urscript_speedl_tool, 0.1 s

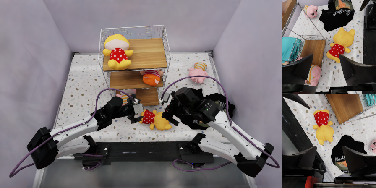R 152 770 307, -48 80 35, 42 -13 90, 88. L -10 813 345, 86 37 34, 24 29 -93, 88. Camera 980, -1 88 47, 100 1 0

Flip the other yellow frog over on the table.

speedl(in_tool([0.000, 0.000, 0.000, 0.00, 0.00, 0.00]), a=5) # right
rq_move(0) # right
speedl(in_tool([-0.084, 0.062, 0.023, -0.44, 0.21, 0.38]), a=5) # left
rq_move(1) # left
